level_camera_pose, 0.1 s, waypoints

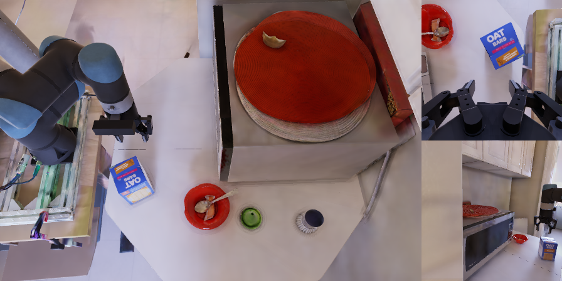R -221 697 355, 0 99 -11, -100 -1 -2, 61. Camera 925, 1 90 44, 100 -1 0
R445674339500599489400499498061

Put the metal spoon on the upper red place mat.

R447674338501600491400501494061
